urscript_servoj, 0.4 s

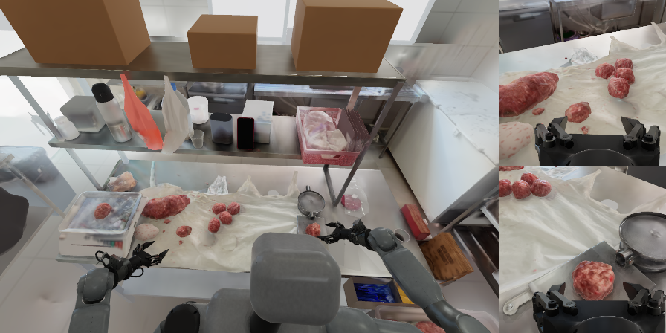R joints 20 -6 -63 107 60 -24 -40, 466 -319 100, 47 55 -69, 76 -65 1, 88. L joints 133 -48 -113 -123 -53 34 49, 302 439 192, 76 -33 -56, -40 -92 -1, 83. Camera -116 35 1145, 70 2 -72, 5 -100 1
servoj([0.3484, -0.1027, -1.0910, 1.8594, 1.0495, -0.4183, -0.7042]) # right
rq_move(3) # right
servoj([2.3266, -0.8435, -1.9671, -2.1553, -0.9164, 0.5981, 0.8520]) # left
rq_move(19) # left

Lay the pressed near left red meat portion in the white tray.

servoj([0.3150, -0.0157, -1.1337, 1.8287, 1.0735, -0.3845, -0.6227]) # right
rq_move(1) # right
rq_move(16) # left
